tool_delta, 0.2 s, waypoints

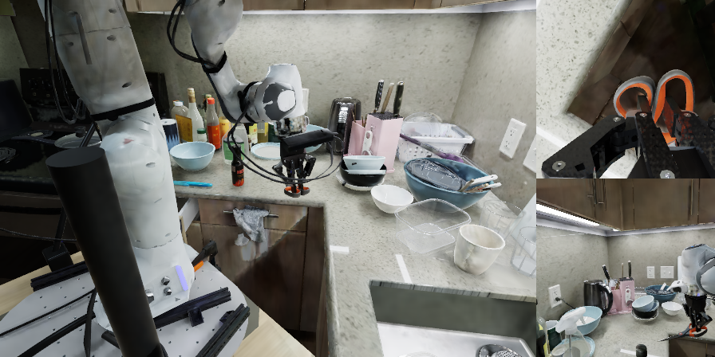R 87 433 748, 15 98 -12, -91 10 -40, 19. Camera 544, 0 47 88, 100 0 0

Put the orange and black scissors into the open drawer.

R494545486499507499481
